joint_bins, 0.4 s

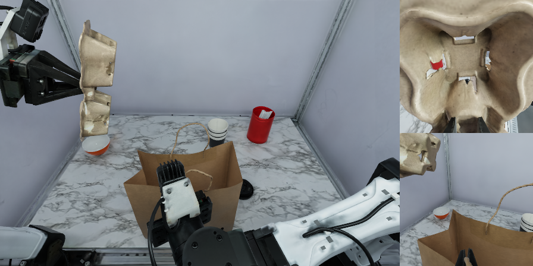R joints 106 104 82 22 80 0, 41 66 341, 90 43 1, 43 -90 0, 3. L joints -17 69 118 -82 52 27, 138 213 492, 26 -91 -33, -96 -27 -1, 21. Camera -176 7 647, 77 -1 -64, 0 -100 2

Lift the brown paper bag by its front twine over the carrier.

130 129 131 125 130 129 0 73 129 122 157 87 98 0
